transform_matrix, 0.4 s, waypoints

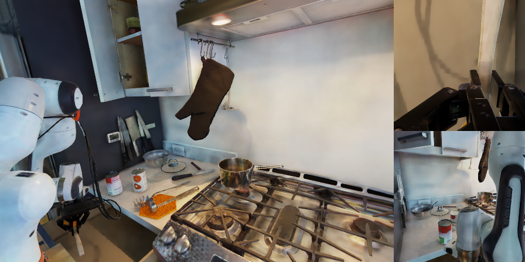R 222 406 -82, -12 8 -99, -98 16 13, 16. Camera 0 -563 563, 76 61 -25, 61 -79 -8
matrix: -0.164 -0.979 -0.124 0.222 -0.985 0.155 0.079 0.406 -0.058 0.135 -0.989 -0.082; gripper: 0.016

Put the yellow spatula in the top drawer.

matrix: -0.168 -0.980 -0.110 0.223 -0.983 0.159 0.087 0.414 -0.068 0.122 -0.990 -0.162; gripper: 0.000
